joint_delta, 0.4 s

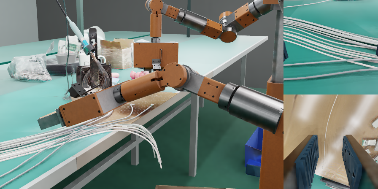R joints 147 -79 -131 -71 42 111 -85, 488 -203 35, 0 1 -100, 87 50 1, 24. L joints -65 -88 102 -129 22 39 -18, 462 404 90, 92 2 -39, 2 -100 -2, 88. Camera -42 1061 338, 41 -88 -24, -91 -42 0

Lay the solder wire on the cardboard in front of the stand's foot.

R482508512496479496476501
